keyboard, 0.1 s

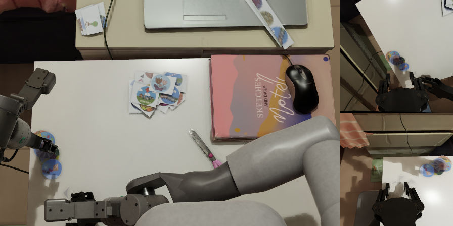R -220 1072 -1, -69 72 -3, -4 -1 100, 42. L -284 995 143, 0 100 0, 95 0 -31, 56. Camera 1098, 0 98 21, 100 0 0

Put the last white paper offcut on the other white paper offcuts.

R> d12 r5 w3 q1 l1
